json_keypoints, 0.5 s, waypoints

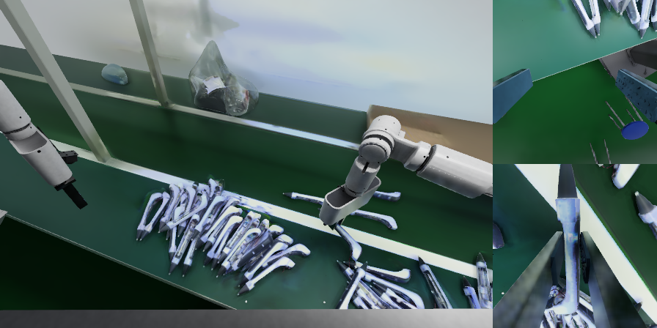R 422 -278 63, 3 -3 -100, 49 -87 5, 15. L 411 430 237, -6 -3 -100, -63 -78 6, 94. Base. Camera 59 -1 709, 69 -1 -72, 0 -100 1
{"right": {"points": [418.4, -274.2, 183.3, 413.5, -263.0, 62.7, 430.9, -293.8, 64.3]}, "left": {"points": [417.4, 433.0, 356.7, 374.9, 385.4, 240.1, 446.5, 473.9, 233.7]}, "base": [0.0, 0.0, 0.000]}

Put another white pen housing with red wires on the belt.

{"right": {"points": [445.9, -283.0, 183.3, 445.3, -280.9, 62.9, 457.8, -296.5, 64.3]}, "left": {"points": [417.2, 432.8, 356.8, 374.8, 385.3, 240.2, 446.3, 473.9, 233.8]}, "base": [-0.2, -0.1, -0.001]}
